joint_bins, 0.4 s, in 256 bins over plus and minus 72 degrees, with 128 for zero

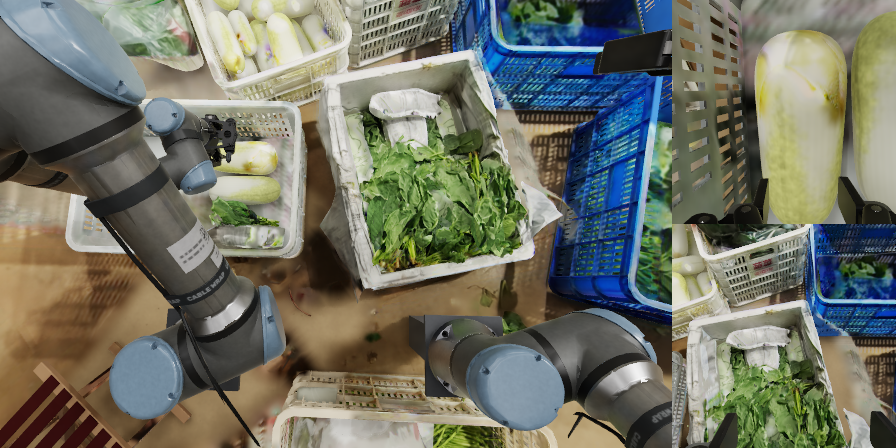R joints -72 -54 -112 -77 83 15, 382 -324 792, 47 2 -88, 2 -100 -1, 87. L joints -65 -139 -125 2 84 116, 518 335 182, 17 -4 -98, -98 3 -17, 50. Camera 150 -14 1129, 16 2 -99, 2 -100 -1

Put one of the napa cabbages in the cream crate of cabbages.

128 128 128 128 128 128 255 124 118 141 115 133 124 254
